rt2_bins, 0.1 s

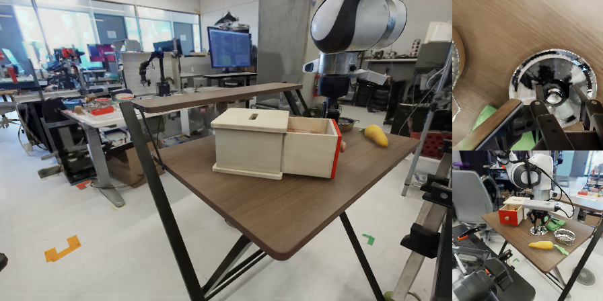R 608 -55 18, -2 0 -100, -49 87 1, 33. Camera 352 560 229, 69 -61 -38, -67 -74 -3

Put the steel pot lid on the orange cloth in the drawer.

0 128 128 128 128 129 128 255
